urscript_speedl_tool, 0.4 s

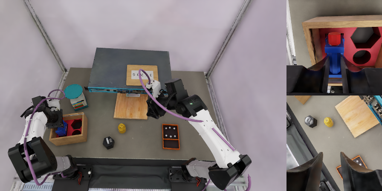R 52 669 374, -69 65 32, 55 17 82, 38. L -458 867 379, -6 93 36, 99 0 16, 22. Camera 964, 2 82 57, 100 -3 0

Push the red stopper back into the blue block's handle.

speedl(in_tool([0.000, 0.000, 0.000, 0.00, 0.00, 0.00]), a=5) # right
rq_move(144) # right
speedl(in_tool([-0.006, -0.003, 0.018, -0.02, -0.08, -0.03]), a=5) # left
rq_move(255) # left
